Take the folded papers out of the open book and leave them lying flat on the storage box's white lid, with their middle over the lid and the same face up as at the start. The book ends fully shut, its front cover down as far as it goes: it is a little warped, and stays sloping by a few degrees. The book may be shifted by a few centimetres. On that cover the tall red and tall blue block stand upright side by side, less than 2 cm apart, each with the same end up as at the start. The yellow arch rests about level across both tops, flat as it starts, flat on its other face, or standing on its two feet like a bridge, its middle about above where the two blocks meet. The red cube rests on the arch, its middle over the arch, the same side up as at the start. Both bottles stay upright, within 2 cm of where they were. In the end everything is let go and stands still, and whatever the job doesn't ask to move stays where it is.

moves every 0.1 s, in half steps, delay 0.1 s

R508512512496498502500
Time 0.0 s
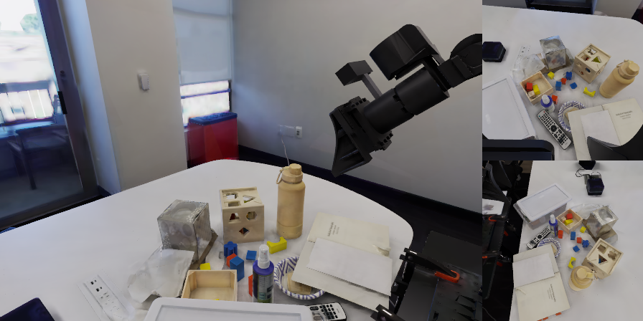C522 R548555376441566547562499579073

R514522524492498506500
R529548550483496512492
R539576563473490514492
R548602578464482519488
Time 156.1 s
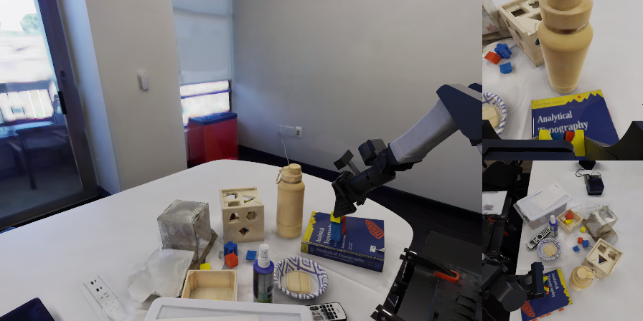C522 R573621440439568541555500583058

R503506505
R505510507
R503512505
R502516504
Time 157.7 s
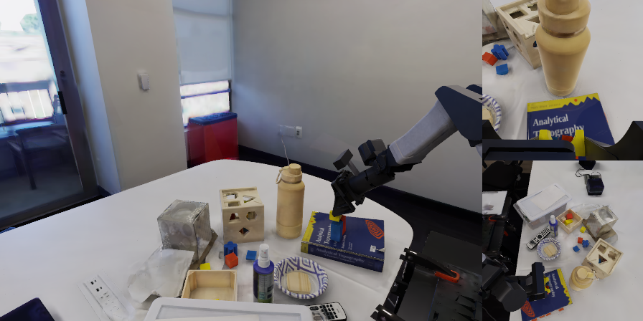C522 R573622442439566543555497584057

R502506494
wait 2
R501502498
R503502497
R501502498501500498517
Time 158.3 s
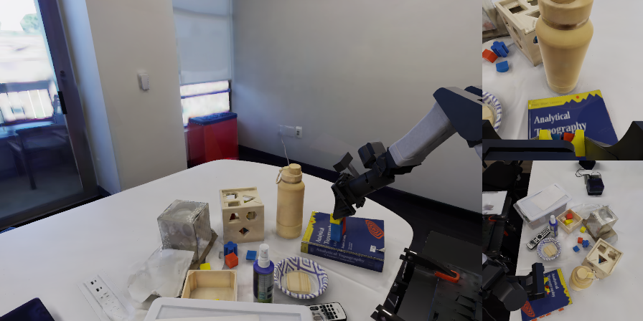C522 R573624441439567542555498583057

R501502498501500498517
R503502497500500500514
hold
R499492504
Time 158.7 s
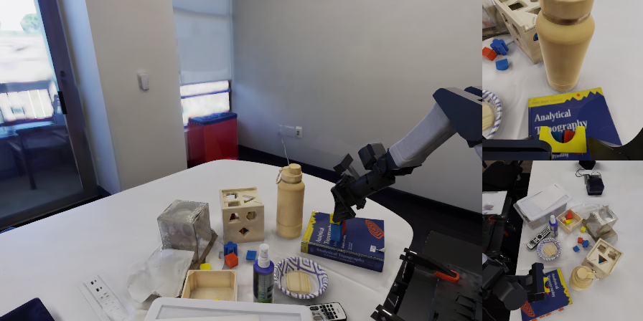C522 R574625441440568542555498583075

R499488504
R499480504
R499472504
R499460504
R499448504
R499430507
R497412513506500502500
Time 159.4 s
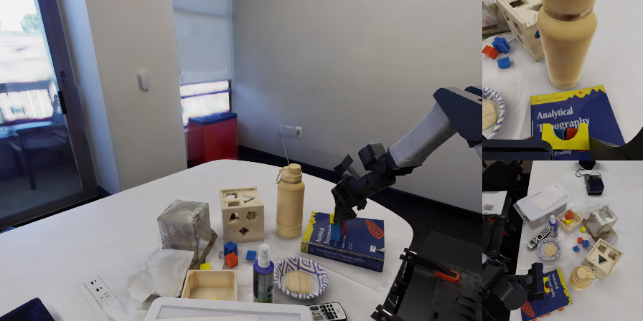C522 R574625439440569540555500583074

R493396515509500502500
R490388515509500502500
R467412499506504502500
R443440484503506500500
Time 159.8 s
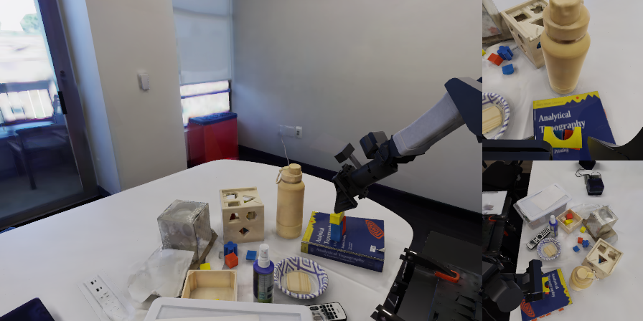C522 R574615440440568542555498583074

R407474465498512499495
R374500446496514499495
R355512441494520501495
R350510450497526500500
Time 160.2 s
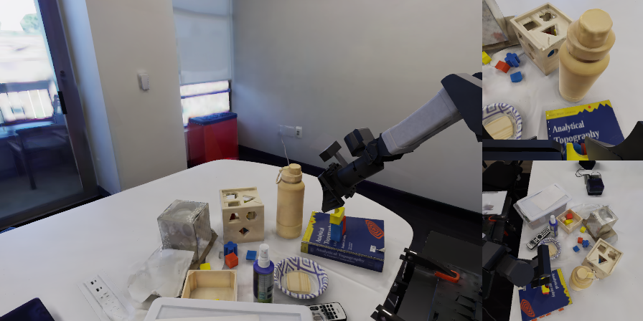C522 R560614434443571541557498582067

R352512467500530503500
R355528475500534503500
R357548482497534500495
R356554486497534500495
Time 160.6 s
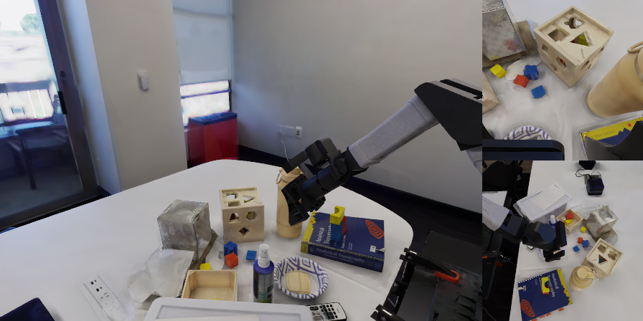C522 R535618425447572545563498578065

R360552492497532500495
R364548492497530503500
R380546492496528502500
R395550487493526499500
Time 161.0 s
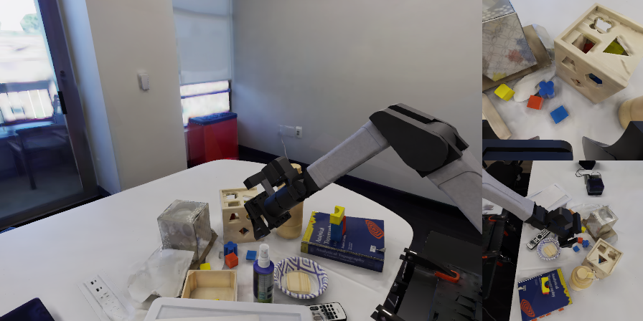C522 R511628423452572550570498571059

R416550483493524496500
R428548480491520495500
R457550480491516495500
R477554484491512495500
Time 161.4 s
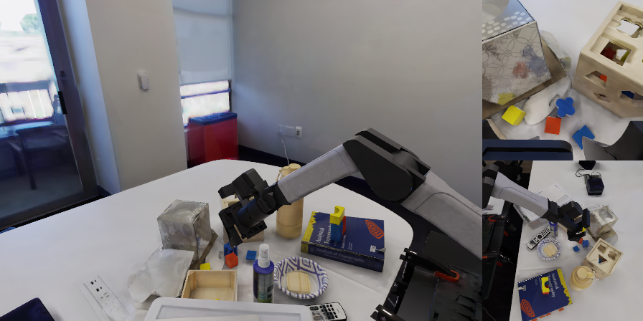C522 R495635422456572553576498565059

R497548485494510495500
R500538490495506496500
R499522492497504497500
R494508492
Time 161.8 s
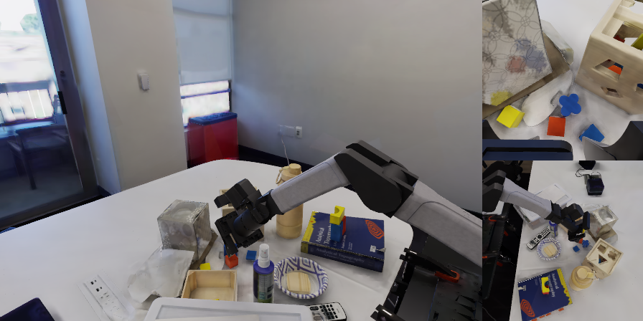C522 R495641421460574553578498562059

R491504492
R491504492
R491504492
R491504492
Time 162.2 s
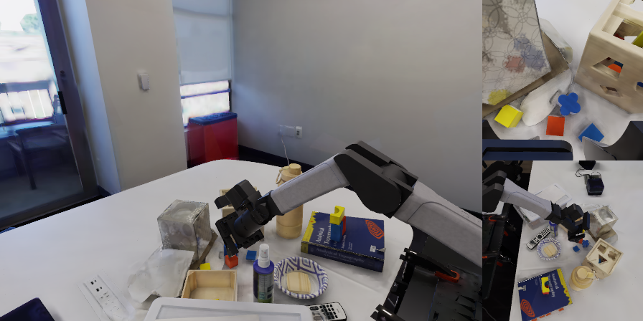C522 R495642421460574554578497562059

R491504492
R495504491
R498504490
R499504494
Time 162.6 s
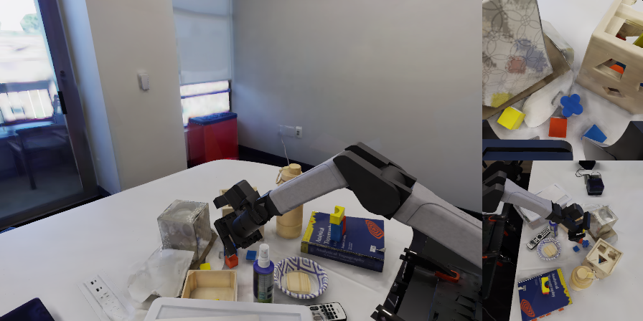C522 R494642421460574553579498562059

hold
hold
hold
hold
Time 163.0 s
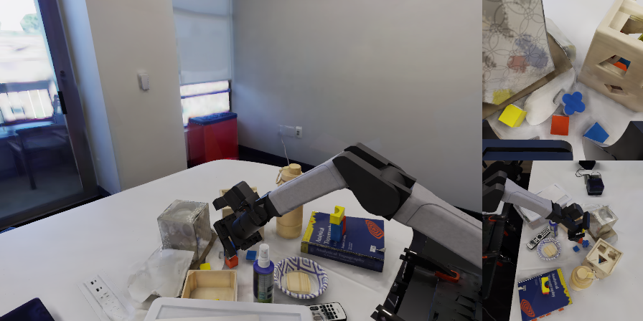C522 R494642420460575553579498562059

R500498503
hold
R500498503
R500498503
hold
R500498503
R500498503
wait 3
R495504503
R492512506
R488520508
R491530508
R492536506
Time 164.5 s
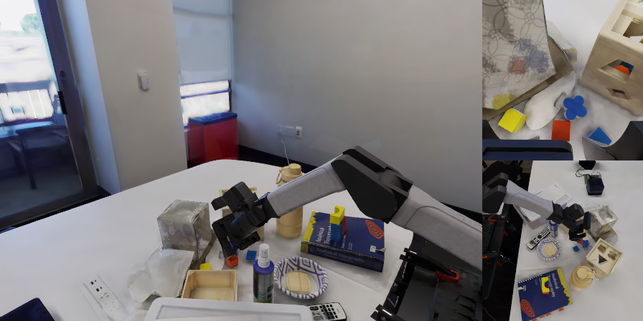C522 R492643421459574554579499562059

R495536506
R496536507
R498534506
R499530504
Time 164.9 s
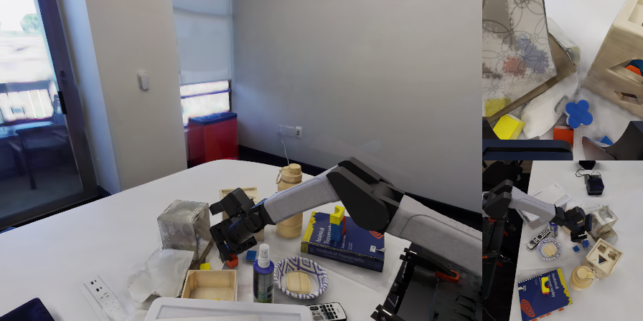C522 R489648423459573554579499562059

R500524500
R504518498
R505512497
R507508495
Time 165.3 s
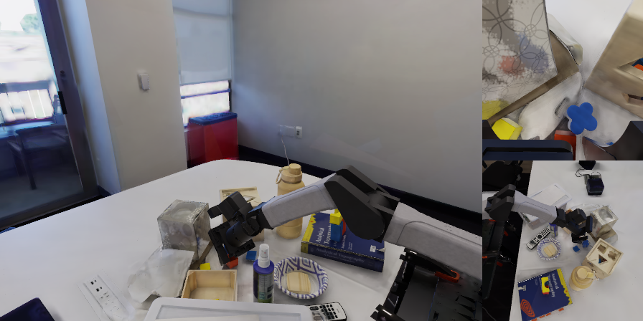C522 R489651423459574554579499562059

R504506495
R505506497
R505506497
R503506497
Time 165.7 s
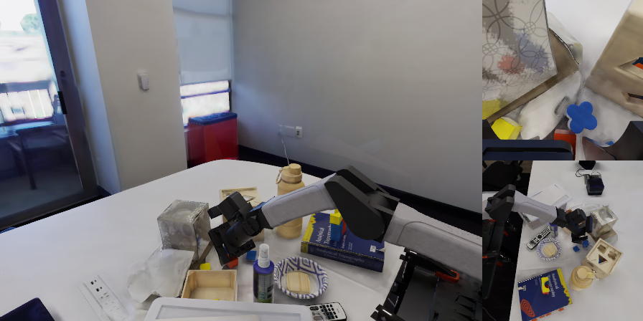C522 R489651423459574553579499562059

R503504497
R501504498
hold
hold
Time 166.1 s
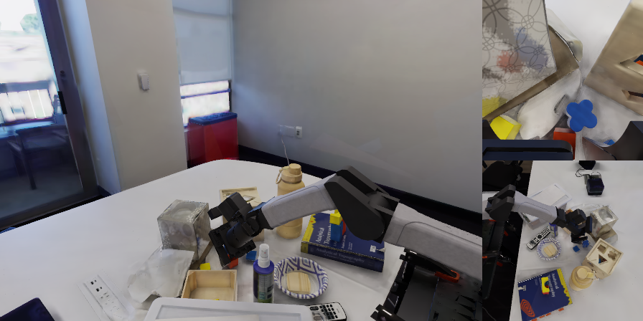C522 R489652423460575553579498562059

hold
R500500500499500502460
R500500500499500502460
R500498500499500502474
R499498502499500502493
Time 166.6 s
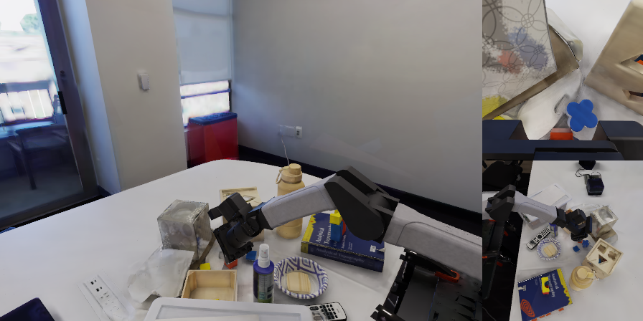C522 R489652423460575553579498562026

R502498501500500500493
R502500501500500500493
R502496501
R503492500
R505480497
R508466494500502500490
R509428492
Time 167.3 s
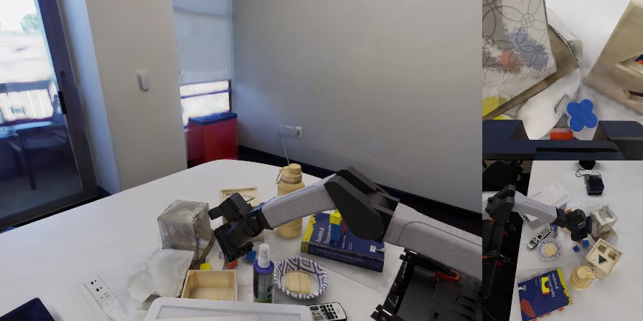C522 R489652423460575553579498562026

R511390493500506500490
R526356509503512503504
R541324526508516506500
R574322545509522508490
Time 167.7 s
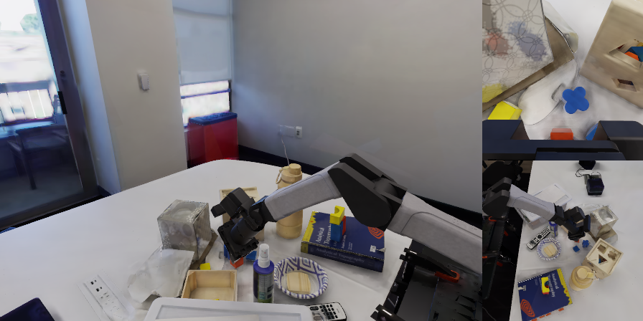C522 R495646419464579550579497561026

R603338561512528507490
R631366561509532505490
R640386553509532502504
R642398544509530502500
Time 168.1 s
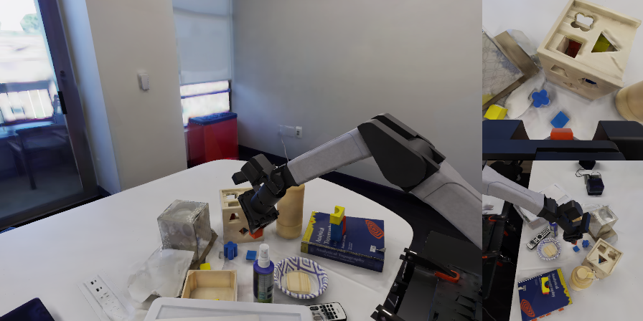C522 R512626426470578555586496551026

R636396542510530503490
R636396542515530504490
R640400547516530505490
R644418545516532503504
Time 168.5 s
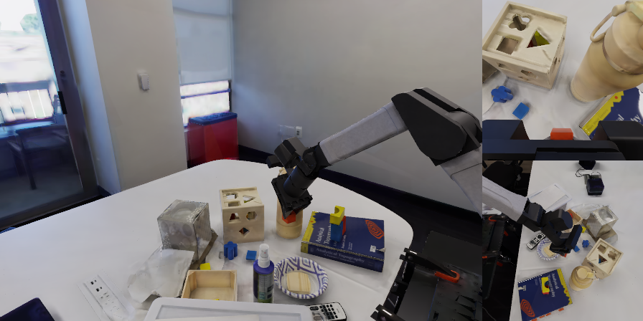C522 R536617431481579559593494537026

R643434547516530503500
R631450539514528501490
R619458535513524500490
R597464530514520499490
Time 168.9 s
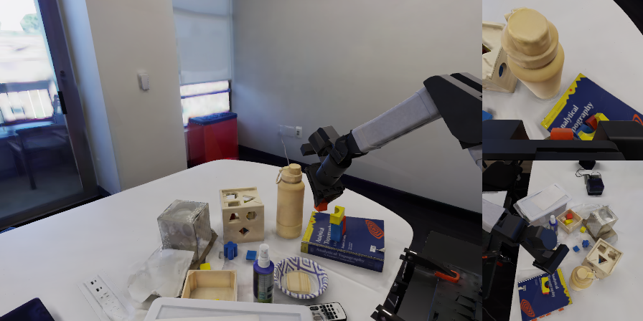C522 R560612437492578562598493521026

R584466530516516500504
R555478524516510500500
R535490521514506501490
R513490519516504503490
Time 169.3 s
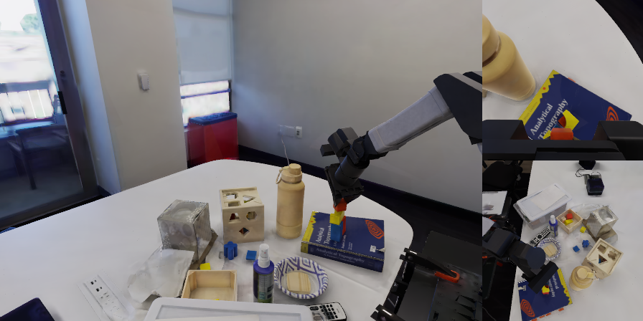C522 R574614439499578563599492512026

R503490515514502501490
R500488513512500502504
R500486513510502500500
R501486508508502499490
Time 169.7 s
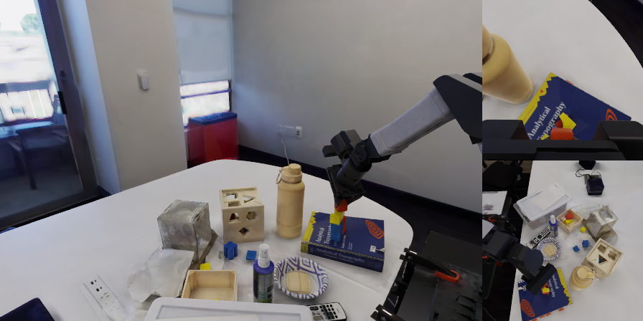C522 R575615440499576565599492511026

R503488505507502501490
R503488505506502499490
R502490504506502499504
R503490503
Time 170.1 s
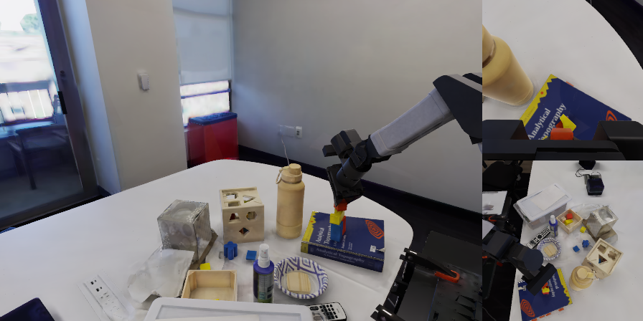C522 R574615441499575566599492511026

R503490503506500499490
R502488501
R499486504
R498482506504500501504
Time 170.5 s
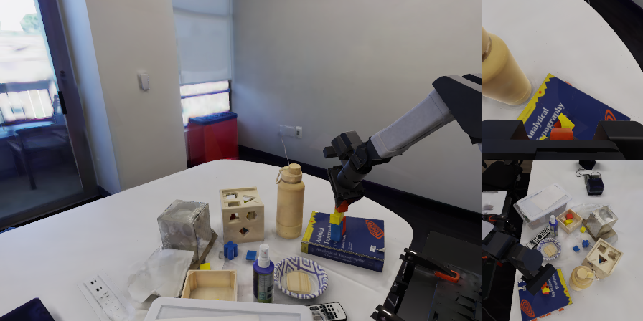C522 R575616440500575566599491511026

R496482505
R496484505503500503490
R497490503
R499496502
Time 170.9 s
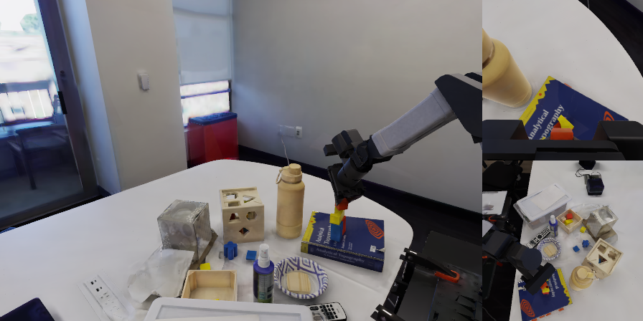C522 R575614441499574568599491510026

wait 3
R498506499496500499490
R500512500493500499490
R500518500493500499490
R498524499493500499490
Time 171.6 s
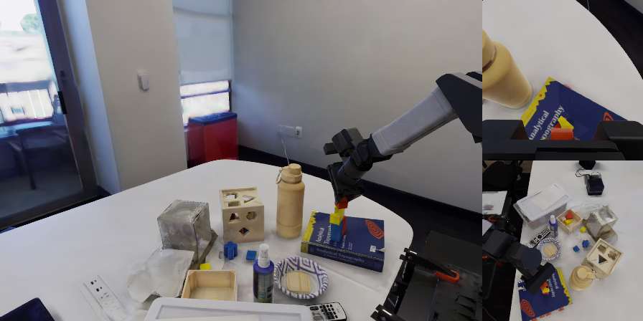C522 R575613442499573568599492510026

R501532496493500499490
R501538493493500499490
R502538494493500499490
R502540494493500499490
R502540491491500498490
R502540491491500498490
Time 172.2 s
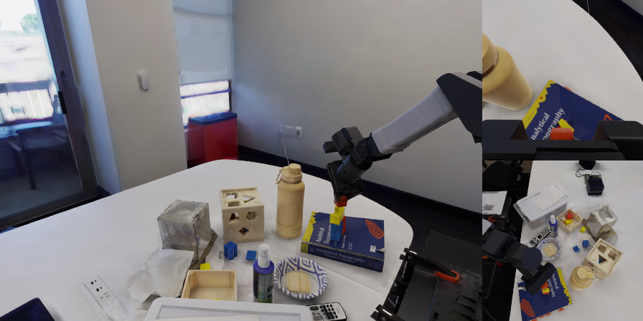C522 R575612442499573569599492510026

R502540491491500498490
R502540491491500498490
R502536491491500498490
R502522494
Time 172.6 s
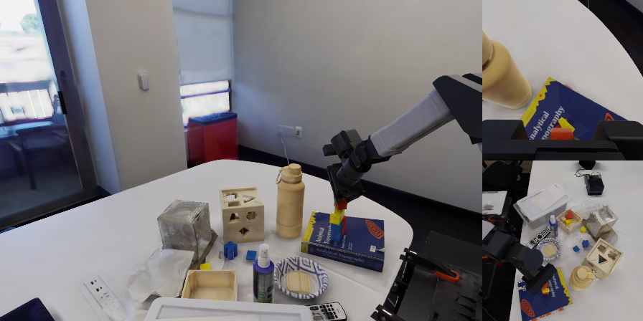C522 R575615442500574567599491510026

R501506498
R500500500499500502504
hold
R500500500500500500539
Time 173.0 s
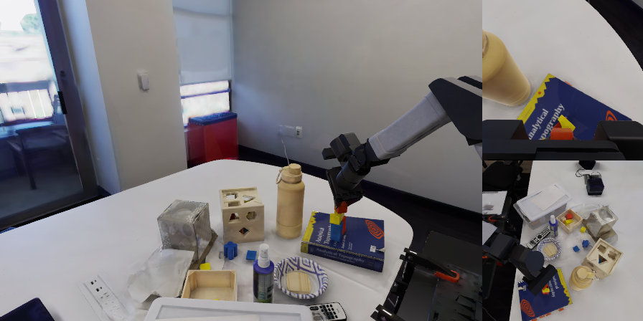C522 R575617441500575566599491510026

R500500500500500500539
R500502500500500500529
R501502498500500500507
R501500498
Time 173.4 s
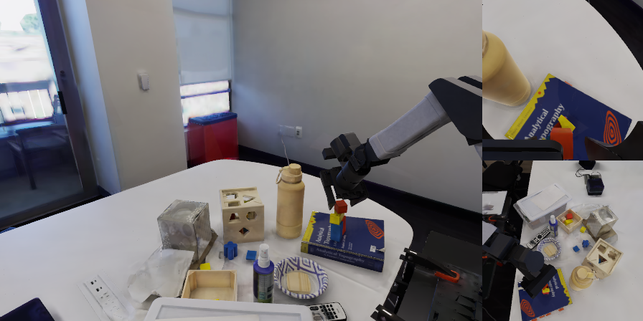C522 R575617441500575566599491511066

R500498500
R500492500
R500486500
R501474498
R500460500
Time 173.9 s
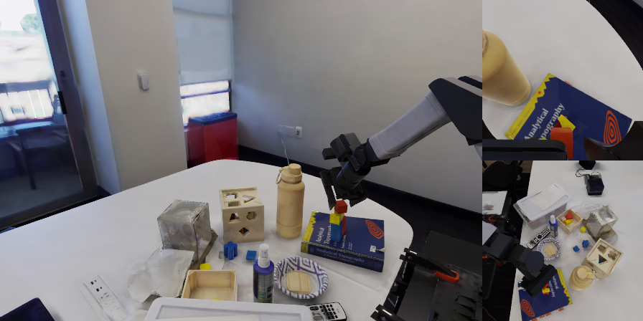C522 R575617441500576566599491511064

R500440500
R500420500
R504402488506500502500
R506388479507500504500
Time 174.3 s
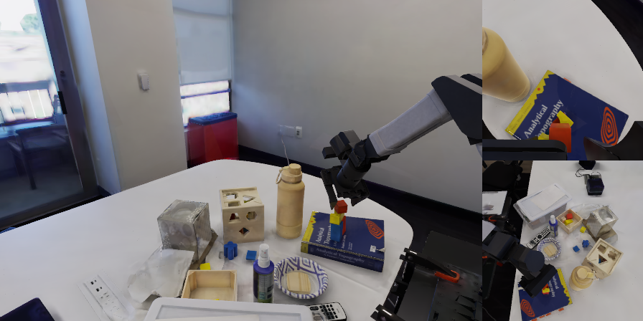C522 R576615440501577563599490511064

R510394469507500504500
R514412457
R515444453
R516470451
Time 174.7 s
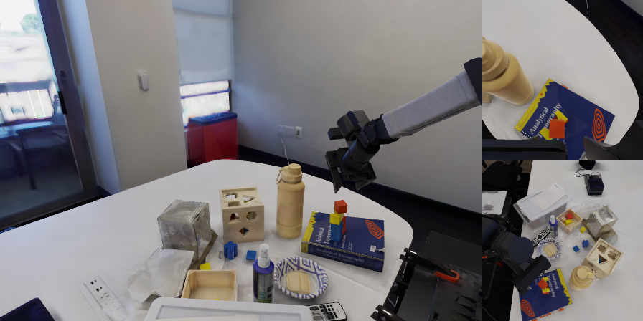C522 R577600437499574567599491510064

R511486465
R506488474
R503484484
R502480488
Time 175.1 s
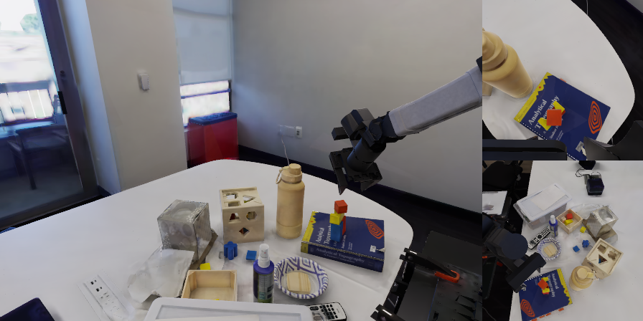C522 R578600433500576565599491511064

R499480489
R500480490
R499482492
R499486494
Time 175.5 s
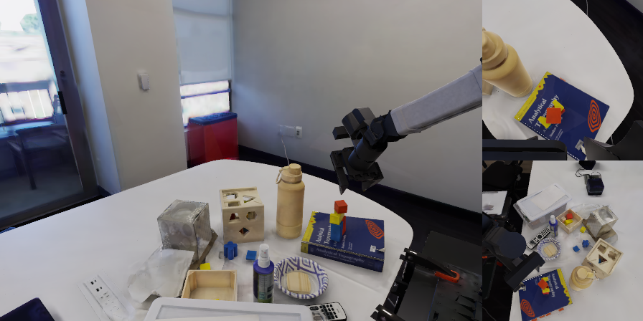C522 R579598433500576565599491511064

R500496497
R500504497
R501506498
R501504498
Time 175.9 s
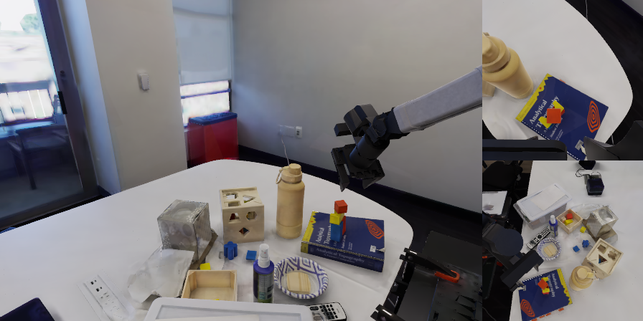C522 R579597432500575566599491510064

hold
hold
hold
hold
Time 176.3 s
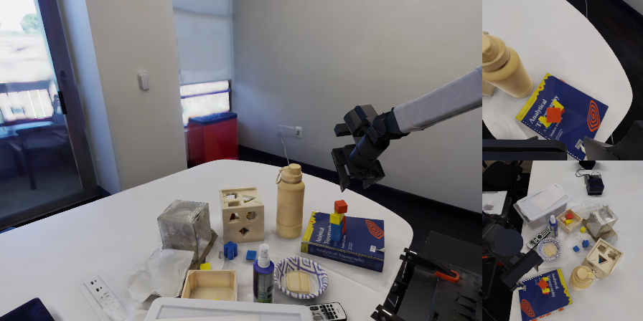C522 R579597432500575566599491510064

hold
hold
hold
hold
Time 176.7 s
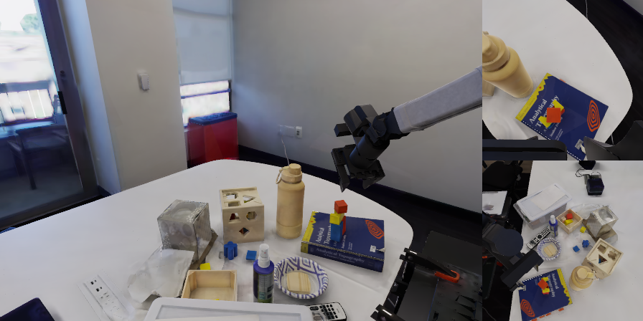C522 R579597432500575566599491510064

hold
hold
hold
hold
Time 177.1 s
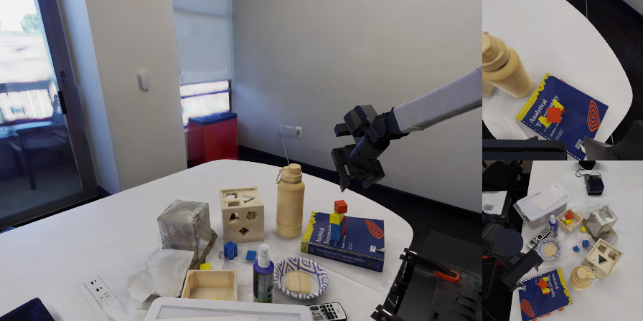C522 R579597432500575566599491510064

done
